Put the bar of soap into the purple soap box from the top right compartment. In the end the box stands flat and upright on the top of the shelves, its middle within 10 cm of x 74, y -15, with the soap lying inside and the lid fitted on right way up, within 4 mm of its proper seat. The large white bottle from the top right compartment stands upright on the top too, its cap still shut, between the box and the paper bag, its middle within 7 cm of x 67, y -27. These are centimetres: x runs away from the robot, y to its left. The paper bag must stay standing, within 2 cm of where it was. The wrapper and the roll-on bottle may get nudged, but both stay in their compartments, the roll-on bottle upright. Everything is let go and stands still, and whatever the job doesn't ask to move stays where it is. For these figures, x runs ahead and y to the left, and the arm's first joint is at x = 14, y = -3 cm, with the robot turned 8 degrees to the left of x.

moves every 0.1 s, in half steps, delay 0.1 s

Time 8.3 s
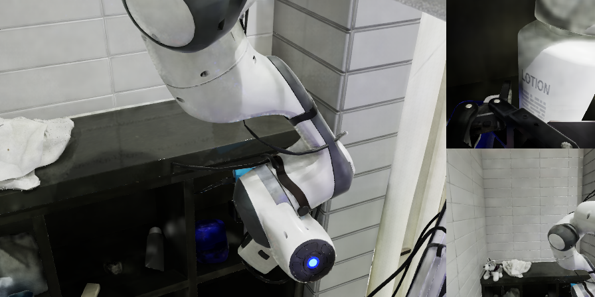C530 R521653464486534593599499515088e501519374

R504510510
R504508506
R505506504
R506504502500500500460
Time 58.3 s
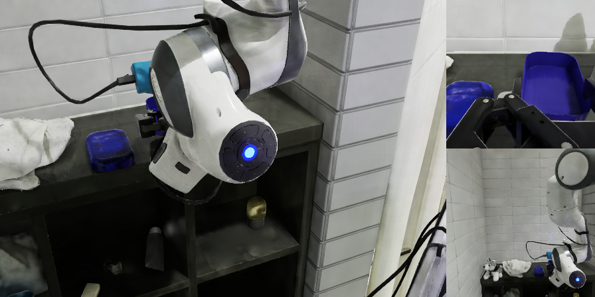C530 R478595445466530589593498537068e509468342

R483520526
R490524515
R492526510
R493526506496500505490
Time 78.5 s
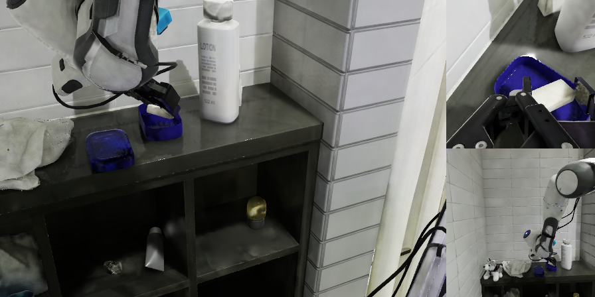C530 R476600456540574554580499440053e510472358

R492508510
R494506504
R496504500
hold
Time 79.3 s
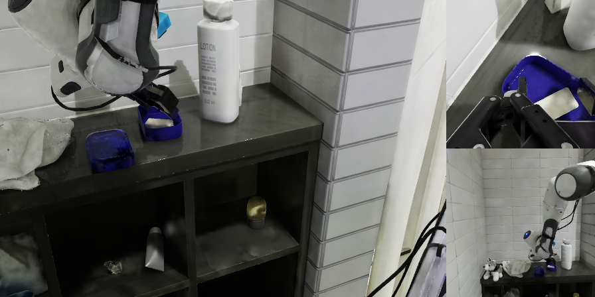C530 R475601457539574554580501440059e510473359

R497474490
R490450481
R485436468503492499500
R484428455504484495500
R491446438506474491506
R496468425509466489506
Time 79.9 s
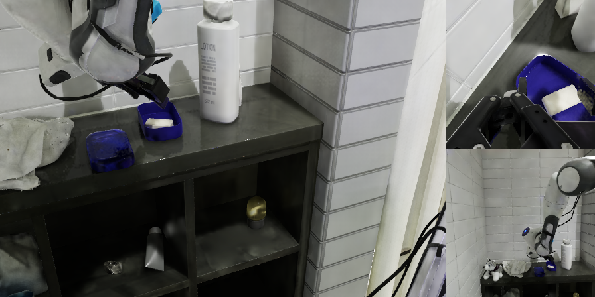C530 R470595456534574558584503446059e511470357

R502486421511460489509
R501498423513456490500
R500500425512454492507
R499498428511454494500
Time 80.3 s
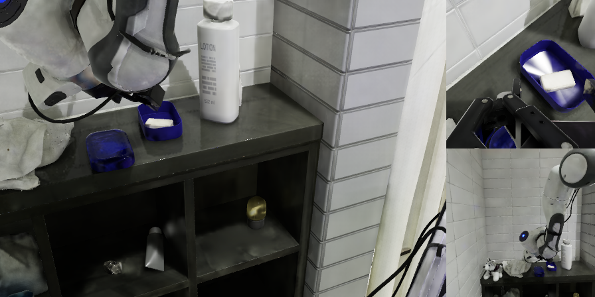C530 R466593447524567570594502466070e513466350

R497496432512454496507
R497494432512454496500
R497494434512454496507
R495494433513456499500
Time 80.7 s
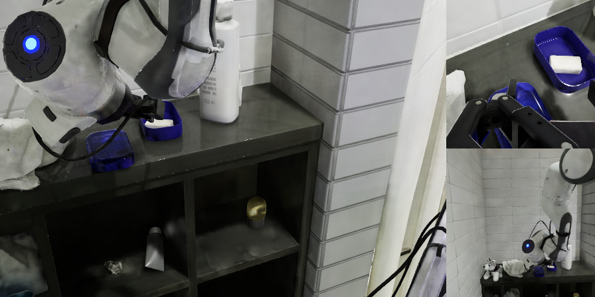C530 R463595438506561579600500492077e512465343

R501490451509470499500
R501490455508474501500
R499488461508474501500
R497486464508474501500
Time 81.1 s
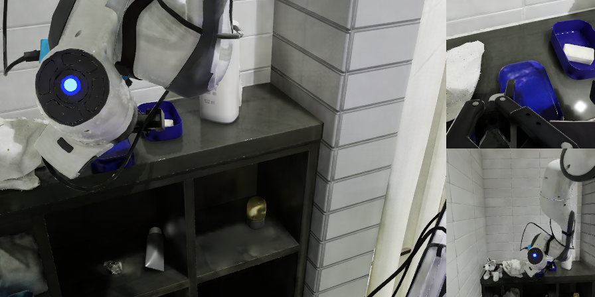C530 R460596430491556582599500511081e512464338

R504484474506482500500
R505482478506486500508
R506478481508486501508
R503478482510486502506
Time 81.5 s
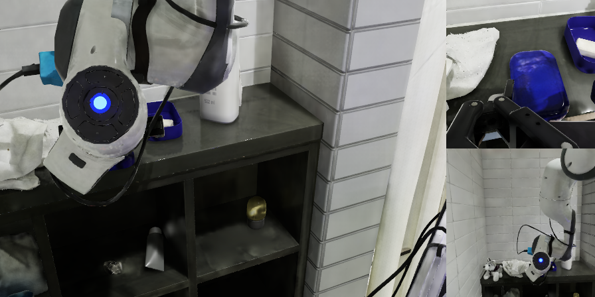C530 R459598426482555581597500522085e512464336

R504478480510486502500
R502478479510486502500
R502478479509486504500
R504478484509490504500
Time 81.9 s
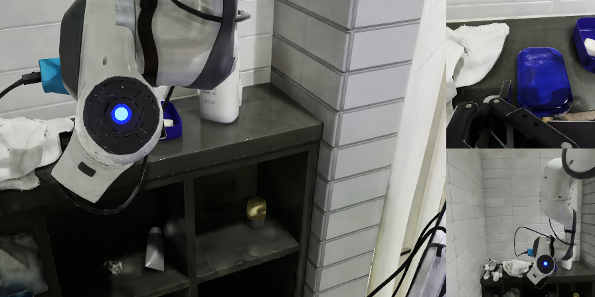C530 R458598424475553581595499530088e512464334

R506478490507496503500
R507478492506498502500
R507478494
R506478496
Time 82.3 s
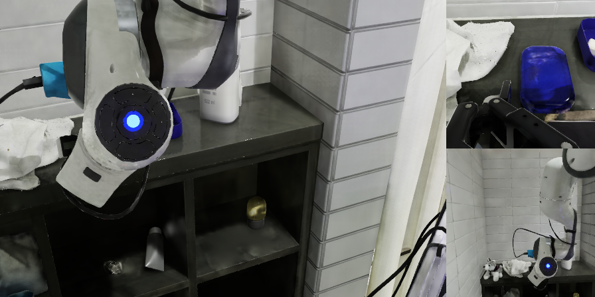C530 R457598423472552581594499533088e512463334

R508478497
R506482496
R506486496
R504492500
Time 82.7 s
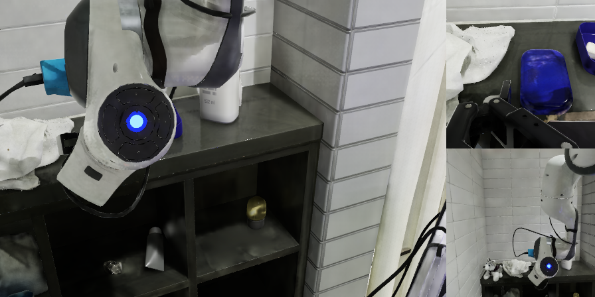C530 R458596422471550581594499534088e514462333

R504496502
R502498505
R500500504
hold
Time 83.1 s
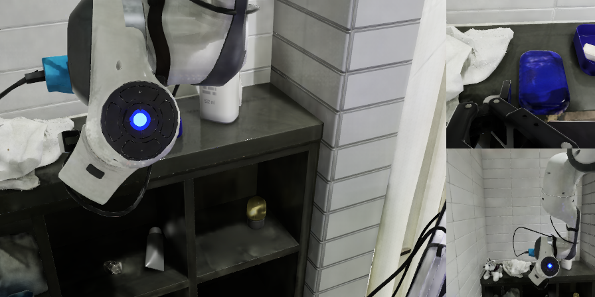C530 R459595422471550582594500533088e515461333

hold
R497504501
R497504501
R497504501
R497504501
R497504501
R497504501
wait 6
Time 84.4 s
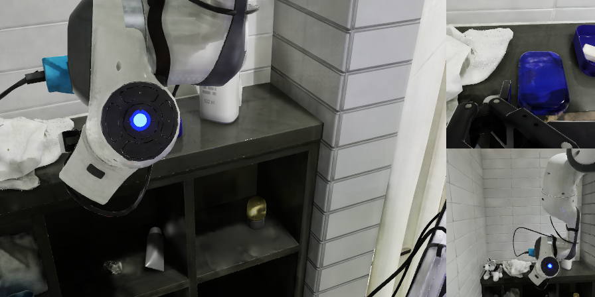C530 R459595422471550582594499533088e514461333

hold
hold
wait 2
R496520516
R490536530
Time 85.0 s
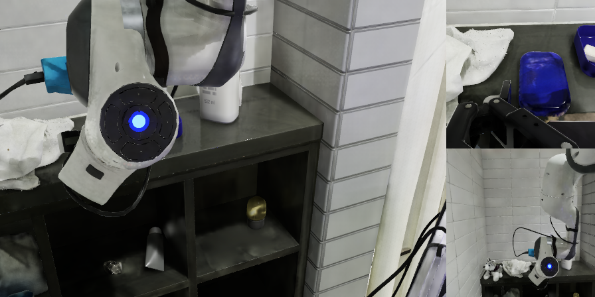C530 R458595422471550582594499534088e514462333

R490538530
R488544536
R486544535
R485540533
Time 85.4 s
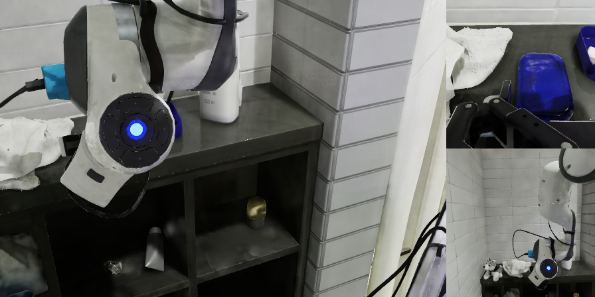C530 R457599427472549583594497534088e510466334

R488534525496502505500
R489530521496502505500
R491526518494502504500
R491524516494502504500
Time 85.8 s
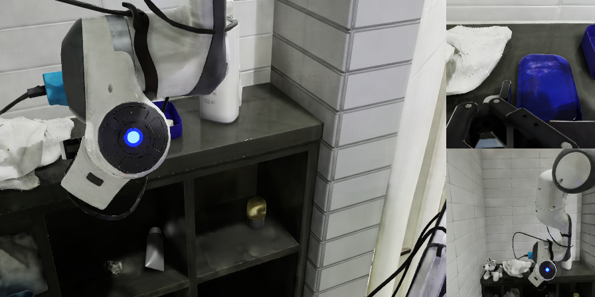C530 R455602431472548583594497534088e506471336

R493522517494502504500
R495520513494502504500
R495520513495502502500
R495520513495502502500
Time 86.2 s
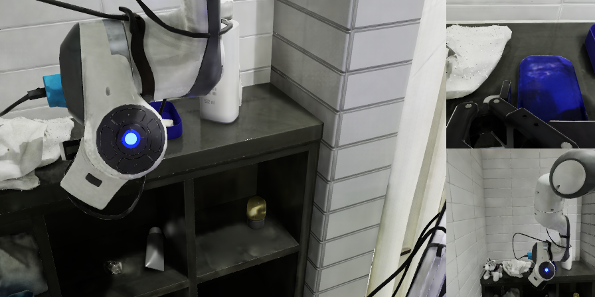C530 R455604433472548583594497534088e505473337

R496518509494502504500
R498516506494502504500
R499514502494502504500
R500512500494502504500
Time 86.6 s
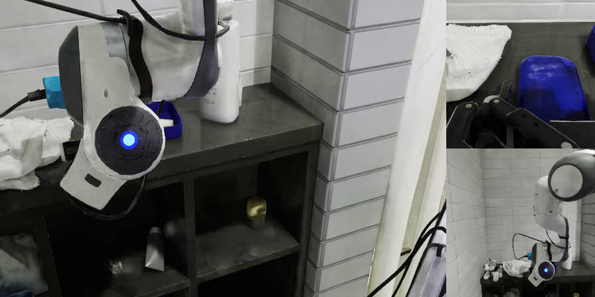C530 R454605434472548583594497533088e504474337

R500510500496502505500
R500510500496502505500
R502508501
R501504503497500501460
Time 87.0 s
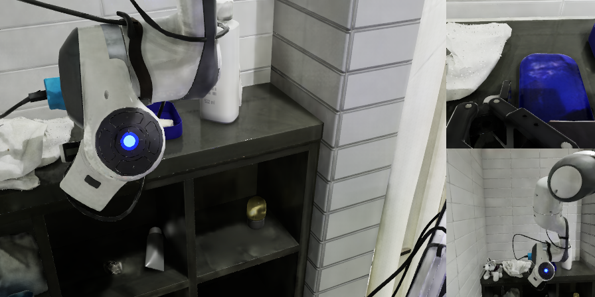C530 R454606434472549583594499533088e504475338

R499502502498500499460
R498500499500500500460
R499498497500500500460
R499500497500500500460
